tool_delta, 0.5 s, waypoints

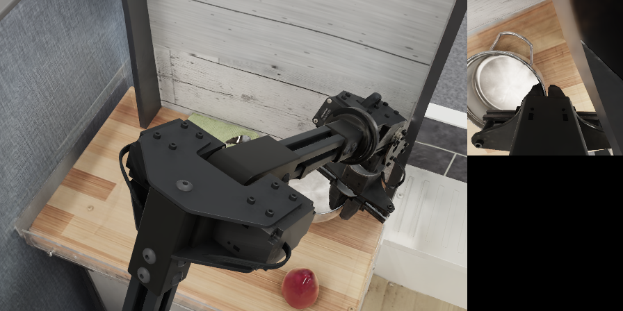R 128 574 354, -6 100 5, 71 8 -70, 6. Camera 625, 0 80 59, 100 0 0

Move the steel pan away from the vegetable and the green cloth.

R506504518500501519494
